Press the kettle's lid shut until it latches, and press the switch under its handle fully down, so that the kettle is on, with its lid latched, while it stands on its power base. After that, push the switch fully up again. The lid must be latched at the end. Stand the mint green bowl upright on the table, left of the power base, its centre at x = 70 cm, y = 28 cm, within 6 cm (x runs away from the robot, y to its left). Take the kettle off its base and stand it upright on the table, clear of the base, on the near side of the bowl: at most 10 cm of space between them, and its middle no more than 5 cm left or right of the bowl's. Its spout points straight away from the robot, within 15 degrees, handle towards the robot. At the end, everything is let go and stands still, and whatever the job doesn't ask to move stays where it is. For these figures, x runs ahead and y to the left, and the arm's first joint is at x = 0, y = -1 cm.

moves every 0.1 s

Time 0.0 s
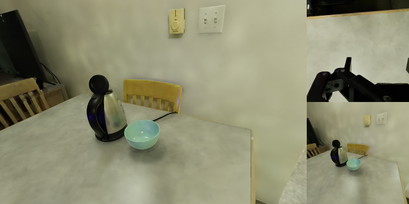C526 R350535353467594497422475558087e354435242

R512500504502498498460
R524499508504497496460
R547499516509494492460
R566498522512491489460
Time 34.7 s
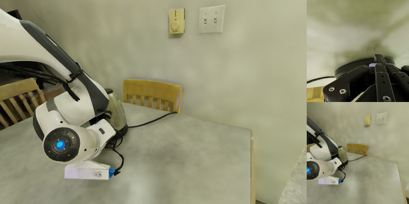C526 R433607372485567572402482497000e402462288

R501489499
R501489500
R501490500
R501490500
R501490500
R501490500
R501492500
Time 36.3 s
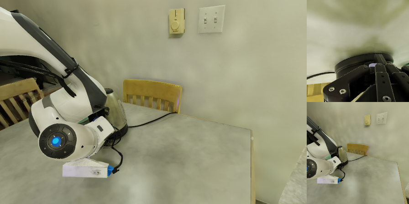C526 R433604372486567573402482497000e401460287

R501501502
R501501502
R501494485499499499500
R502486468
R502461457490496498540
R499439449481493496540
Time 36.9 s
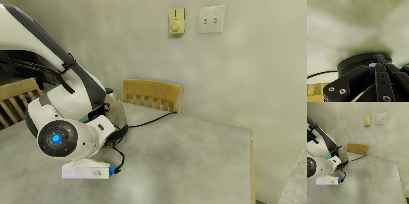C526 R435600366484571569402483495006e398457283

R496419455476493494540
R491430469482496494540
R486432474483497493540
R485459475487498495538
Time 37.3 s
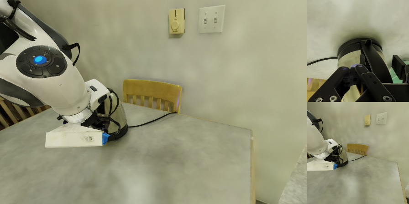C526 R436579361485582555401487492048e385444272

R490456481486502494526
R493447490485506493514
R494443499487509492500
R491441506491511492500
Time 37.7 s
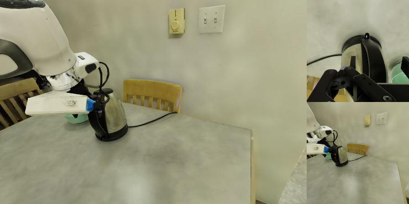C526 R435563360492591542400493497074e374439264

R491454505495510493500
R492469501497508495500
R494488495497504498500
R496501493497502499500
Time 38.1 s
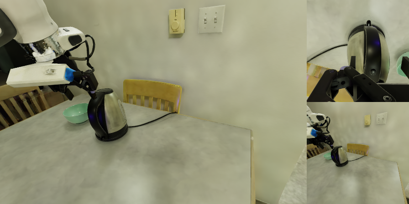C526 R433548364503592539400500507074e366436257

R497507492
R497508492
R497508493
R498507493
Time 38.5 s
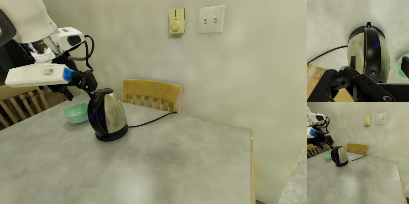C526 R433549363503592538400501507074e366436257

R498506494
R499503496
R500501498
hold
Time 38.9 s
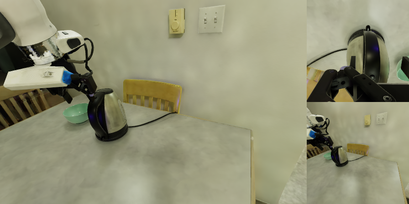C526 R433550361503593537400500507074e366436257

hold
hold
hold
hold
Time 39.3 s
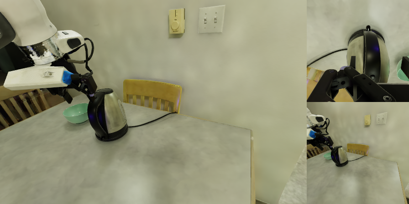C526 R433550361503593537400500507074e366436257

hold
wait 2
R502500516499500501495
R503501532497500501495
R505504554495499501495
